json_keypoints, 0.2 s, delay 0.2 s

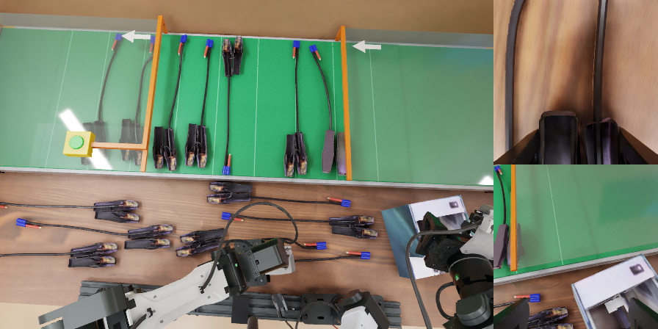R 193 -370 281, 75 -16 -64, -21 -98 0, 66. L 111 -45 19, 7 -29 -95, -99 -15 -3, 49. Camera 145 3 858, 25 -1 -97, 3 -100 2
{"right": {"points": [103.1, -350.7, 357.9, 202.0, -328.1, 280.7, 183.8, -412.6, 280.9]}, "left": {"points": [102.6, -10.0, 133.6, 77.0, -50.7, 18.4, 145.4, -40.1, 20.2]}}

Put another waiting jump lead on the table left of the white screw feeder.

{"right": {"points": [102.9, -350.8, 357.8, 202.0, -328.1, 280.7, 183.8, -412.7, 281.0]}, "left": {"points": [99.9, -7.9, 133.5, 79.9, -47.6, 19.2, 129.7, -41.1, 19.3]}}
